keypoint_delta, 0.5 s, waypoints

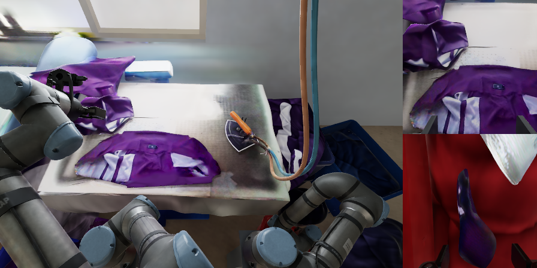R 590 1451 182, 0 100 0, -47 0 -88, 71. L -368 568 451, 1 88 48, 100 0 -2, 87. Camera 992, 2 83 56, 100 -2 0

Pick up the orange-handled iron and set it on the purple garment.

R500304499461499517539499486
